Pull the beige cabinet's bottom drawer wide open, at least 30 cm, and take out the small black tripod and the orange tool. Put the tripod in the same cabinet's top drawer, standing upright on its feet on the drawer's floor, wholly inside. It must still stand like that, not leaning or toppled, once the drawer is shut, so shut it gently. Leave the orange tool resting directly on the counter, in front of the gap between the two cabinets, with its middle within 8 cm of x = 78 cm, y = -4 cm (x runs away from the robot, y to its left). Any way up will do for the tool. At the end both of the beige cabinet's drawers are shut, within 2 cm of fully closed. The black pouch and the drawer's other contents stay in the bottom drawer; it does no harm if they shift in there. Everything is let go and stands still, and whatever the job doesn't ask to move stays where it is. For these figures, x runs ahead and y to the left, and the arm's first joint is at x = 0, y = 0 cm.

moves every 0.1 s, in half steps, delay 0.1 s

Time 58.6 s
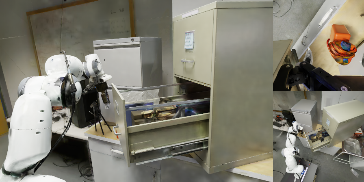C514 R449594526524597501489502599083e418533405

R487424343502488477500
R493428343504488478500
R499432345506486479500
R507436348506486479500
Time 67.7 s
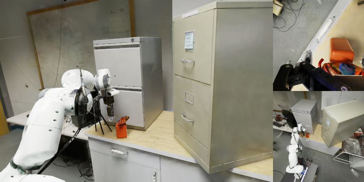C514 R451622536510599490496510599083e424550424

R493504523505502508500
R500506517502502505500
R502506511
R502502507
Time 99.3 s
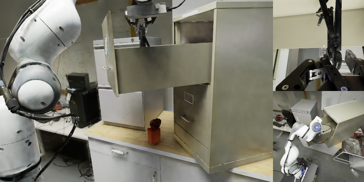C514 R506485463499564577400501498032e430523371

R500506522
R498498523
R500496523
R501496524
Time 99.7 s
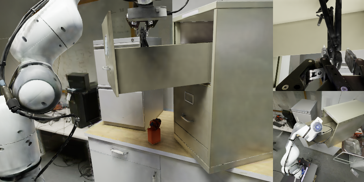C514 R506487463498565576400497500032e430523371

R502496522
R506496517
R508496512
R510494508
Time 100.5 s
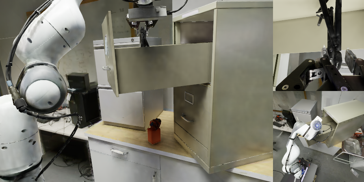C514 R506487466498565576400499498032e432524373

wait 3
R499510497
R500520496
R497530497
R493538495
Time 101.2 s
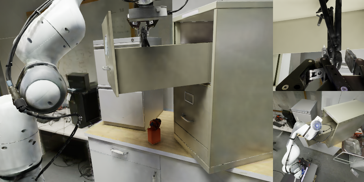C514 R508487466500565576400500500032e432523373

R487532495
R482522491
R482516491
R482512491501494496490
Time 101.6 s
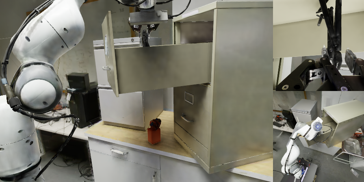C514 R508490466500565576400498501032e429523371

R486510492501494496490
R485510494
R488512493
R493514495
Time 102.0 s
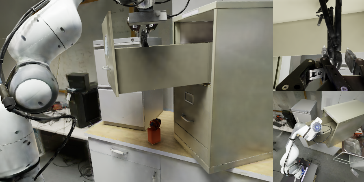C514 R507490466500565576400500500032e427522370

R498512499
R502508501
R503508503
R503508503
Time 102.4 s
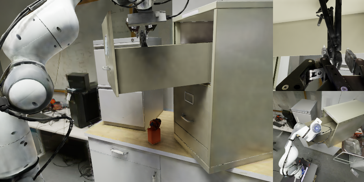C514 R506490465499564577400500499032e425522368

R503508503
R503508503
R503508503
R503508503
R503508503
R503508503
R503508503
R503508503499500502528
R503508503499500502528
R503508503499500502528
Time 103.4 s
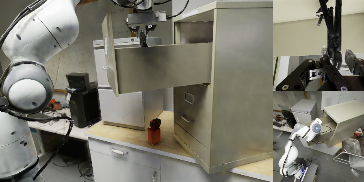C514 R506491465499564576400500499036e425522368

R504500501500500500520
R500468477501502498512
R498444450
R498422420503504499500
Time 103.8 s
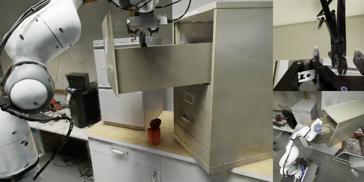C514 R506493465498565576400499498060e426522369

R502408400504506500500
R505402386512516502500
R507402381518526505500
R503408379524536509500
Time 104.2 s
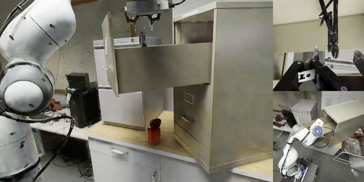C514 R508482450503563578400501503060e426522366

R491410377528540511500
R475414381531542510500
R459420384531544510500
R425434399524548509500
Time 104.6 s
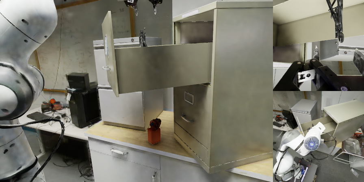C514 R509468433519554582403498524060e419521360

R394444413516550508500
R361458445506546507500
R344468466500544506500
R341482484493542506500
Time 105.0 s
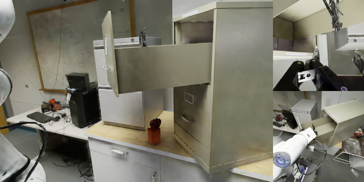C514 R495459421537549579411495545060e401521352

R348492495490540505500
R355510505486542508500
R358524508484544509500
R387560517483548511500
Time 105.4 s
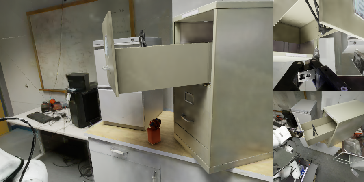C514 R471456421550554568420498560060e385524352

R414590523485550511500e397544523
R464612527487546512500e402546520
R500624528491542512500
R541602522496534509500
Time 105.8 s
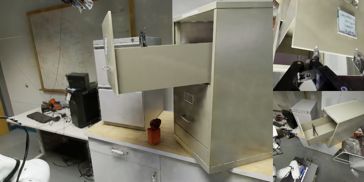C514 R457468428559562551434501575060e373529356

R566576519500528506500
R554542505503520503500
R533518498504514500500
R512500492505510498500
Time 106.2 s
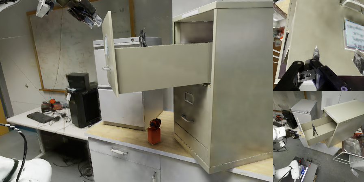C514 R464480432561566543441502581060e367532358

R500490489505508498500
R497488490505508498500
R499490491505508498500
R501492492504508500500
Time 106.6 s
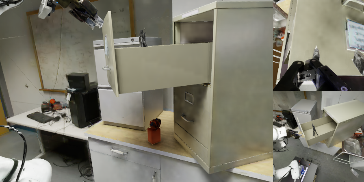C514 R464480432562565543442502582060e367532358

R502496494504506501500
R503498497
hold
hold
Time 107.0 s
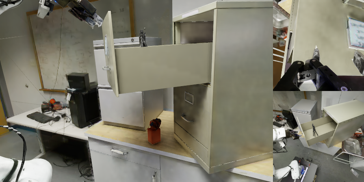C514 R465480431564565542445500583060e366533359

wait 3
R513500505
R525500507
R534500511500498500500
R538498512
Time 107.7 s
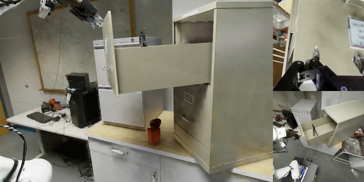C514 R466480431564565542445500584060e366532359

R538498512501498498500
R536496512
R546496515500498494500
R559496518500498494500
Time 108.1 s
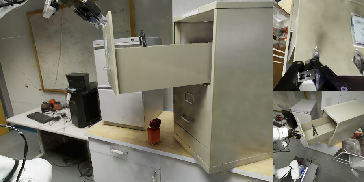C514 R469480431563565542445499584060e368531360

R581496522503498493500
R599496527504498491500
R620496533504496489500
R634496536502496488500
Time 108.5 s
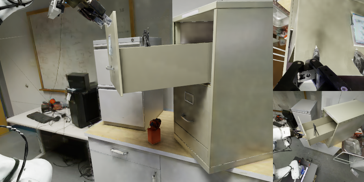C514 R474480433565563543446498584060e369531360

R648498539503496486500
R656498540503496486500
R660498542502496484500
R660498542502494484500
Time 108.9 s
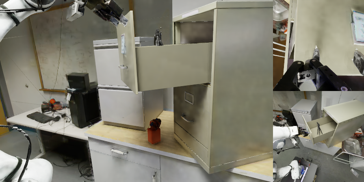C514 R490480436568559545446497584060e375528362

R658498541502494484500
R656496540502496484500
R653496541504496484500
R653496541501496485500
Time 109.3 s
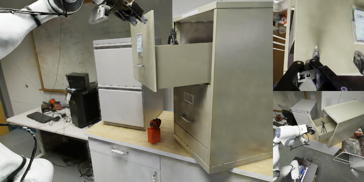C514 R508480441571553547446497584060e384524365

R653498541501496485500
R653496541501496487500
R656496540503496486500
R658496541503494486500
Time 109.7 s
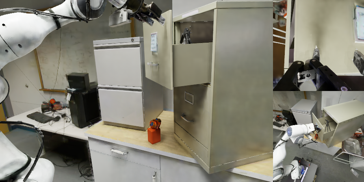C514 R526480445574547548447498585060e394522367

R653496541502494488500
R648496539502494488500
R638496538502494488500
R628496534504496489500
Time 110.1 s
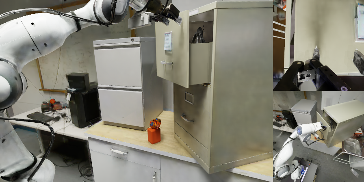C514 R543480450576542549446499584060e408520369

R615496531504496491500
R603496528503496493500
R593496527505496493500
R587496525504498495500
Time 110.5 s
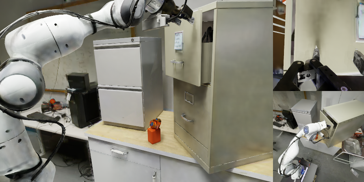C514 R556480453577539550445501584060e420521371

R579496524504498495500
R573496522504498495500
R569496520506498496500
R568496519506498496500
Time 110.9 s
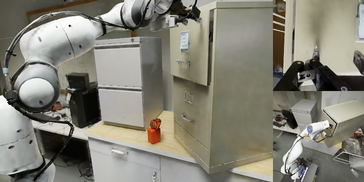C514 R564480454578537550445501584060e428523372

R568496519506498496500
R568496519504498495500
R557496518
R546496515
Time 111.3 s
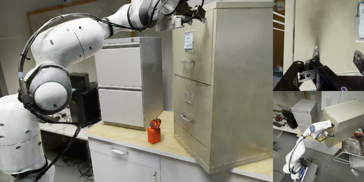C514 R569480456578536551445500584060e434524373

R540496513
R540496513504496495500
R540496513504496495500
R540496513504496495500
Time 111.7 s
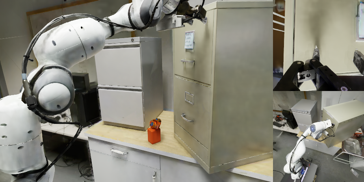C514 R569480456578537550446500584060e435525373

R540496513504496495500
R540496513504496495500
R540496513504496495500
R540496513504498495500
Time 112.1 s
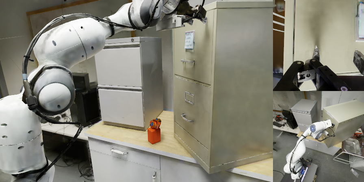C514 R569480456578537551446500584060e435525373

R540496513504498495500
R540496513503498493500
R540496513503496493500
R500500500500500500500
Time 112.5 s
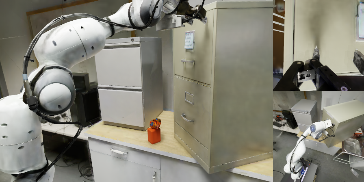C514 R569480456578538550446500584060e435525373

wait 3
R477500493500500500523
R455500489500500500523
R420498480500500500521
R390498473497500501512
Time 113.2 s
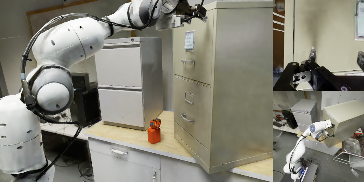C514 R568479455578537551446499584075e433524373

R372500466
R365504461
R364512459
R367516456
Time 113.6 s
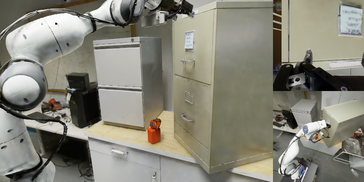C514 R552475453578536551446498584083e418521371

R404522465
R436526476
R466528487495498502500
R484526496497496503500
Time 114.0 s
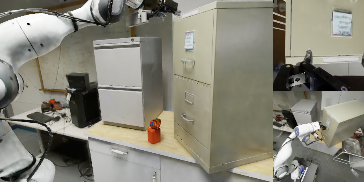C514 R539474448579536549448499585083e404520369

R491520501497494503500
R490514503497494501500
R489508502
R488502504
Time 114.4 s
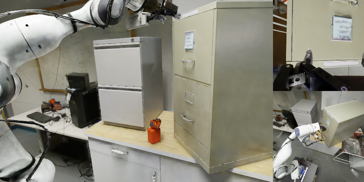C514 R539477448579537549447499585083e402520369

R490500503
R495500502
hold
hold
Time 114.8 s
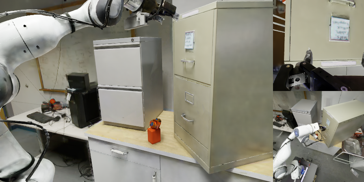C514 R537477448578537550446500584083e401521368

hold
hold
hold
hold
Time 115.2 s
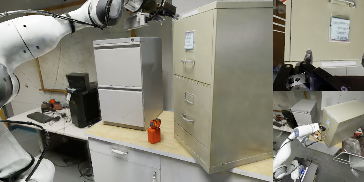C514 R537477448578537550446500584083e401521368

hold
hold
hold
hold
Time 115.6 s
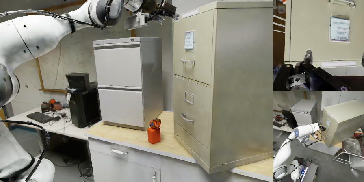C514 R537477448578537550446500584083e401521368

hold
hold
hold
hold
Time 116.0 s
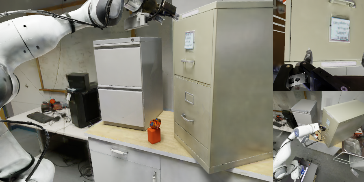C514 R537478448578537550446500584083e401521368

done
